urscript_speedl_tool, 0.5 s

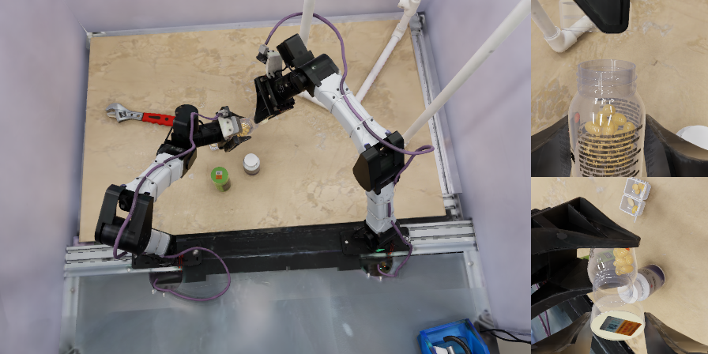R -14 1005 454, -69 72 -5, 61 62 49, 39. L -63 1066 444, 90 27 34, 30 20 -93, 51. Camera 1215, -1 96 27, 100 1 0

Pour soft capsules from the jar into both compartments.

speedl(in_tool([0.000, 0.000, 0.000, 0.00, 0.00, 0.00]), a=5) # right
rq_move(255) # right
speedl(in_tool([0.001, -0.001, 0.001, 0.01, -0.01, 0.01]), a=5) # left
rq_move(227) # left
